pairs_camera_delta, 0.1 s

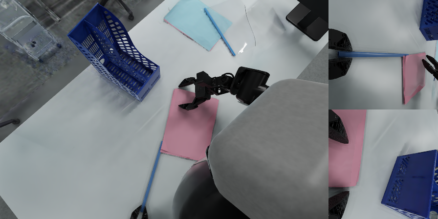R 65 -64 893, -77 15 62, 3 -96 26, 92. L -93 419 771, 24 -64 73, 96 28 -6, 12. Camera 860, 0 -22 -98

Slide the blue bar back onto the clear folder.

R: position x=+0 y=+0 z=+0 rotation rx=+0.1 ry=+0.0 rz=+0.0 grip=-1 | L: position x=+1 y=-6 z=+1 rotation rx=+0.0 ry=-0.1 rz=-0.4 grip=-12
